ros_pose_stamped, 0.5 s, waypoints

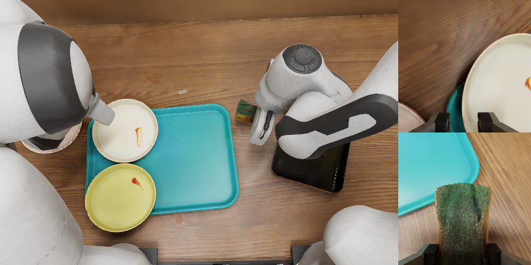R 387 -103 92, 4 13 -99, 95 -31 0, 42. L 410 353 67, 0 -20 -98, -47 -86 17, 26. Camera 29 37 905, 36 2 -93, -1 -100 -3
right_pose: {position: {x: 0.3870, y: -0.1029, z: 0.0924}, orientation: {x: -0.808, y: -0.585, z: -0.057, w: 0.042}}
right_gripper: {position: 0.0424}
left_pose: {position: {x: 0.4105, y: 0.3532, z: 0.0673}, orientation: {x: 0.965, y: -0.242, z: 0.026, w: 0.095}}
left_gripper: {position: 0.0263}

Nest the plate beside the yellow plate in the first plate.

right_pose: {position: {x: 0.3865, y: -0.0967, z: 0.0924}, orientation: {x: -0.808, y: -0.586, z: -0.057, w: 0.042}}
right_gripper: {position: 0.0000}
left_pose: {position: {x: 0.4132, y: 0.3508, z: 0.0587}, orientation: {x: 0.965, y: -0.242, z: 0.026, w: 0.096}}
left_gripper: {position: 0.0281}
